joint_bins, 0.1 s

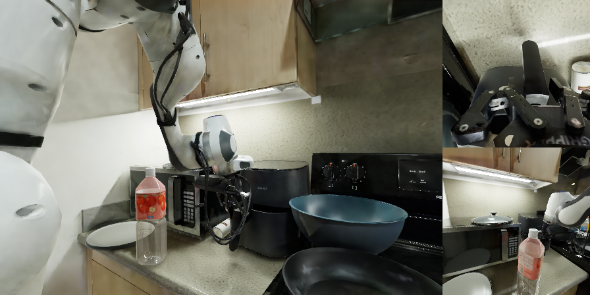R joints -5 11 9 -129 -18 155 36, 609 28 81, 28 -9 -96, 28 96 -1, 59. Camera -39 -291 316, 86 51 0, 51 -86 -1

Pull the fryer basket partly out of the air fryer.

128 128 128 128 128 128 128 172
